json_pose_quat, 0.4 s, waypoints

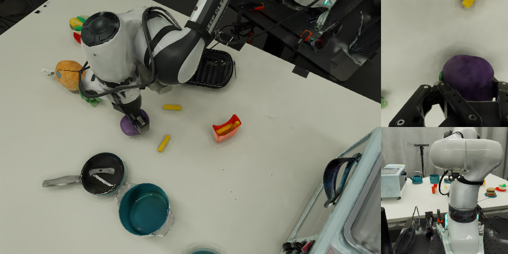R 781 -24 23, 2 -2 -100, 7 100 -1, 56. Camera 890 335 665, -30 -34 -89, -74 68 -1
{"arm": {"position": [0.781, -0.024, 0.023], "rotation": [0.009, 0.035, 0.999, -0.007], "gripper": 0.056}}

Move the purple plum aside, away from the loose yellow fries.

{"arm": {"position": [0.779, -0.023, 0.020], "rotation": [-0.001, 0.027, 1.000, 0.000], "gripper": 0.016}}
